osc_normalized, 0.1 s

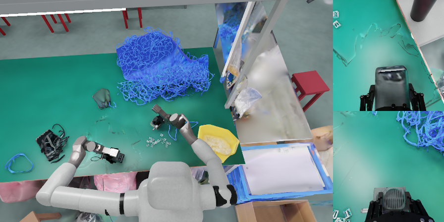R 579 51 88, 44 55 -71, 78 -62 1, 44. L 329 336 57, -7 -44 -89, -93 34 -10, 66. Camera -81 15 1359, 50 -3 -87, -7 -100 0

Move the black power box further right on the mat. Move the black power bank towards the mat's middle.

[-0.001, 0.003, 0.002, 0.000, 0.000, 0.000, 1.00, 0.000, 0.000, 0.000, 0.000, 0.000, 0.000, 0.30]
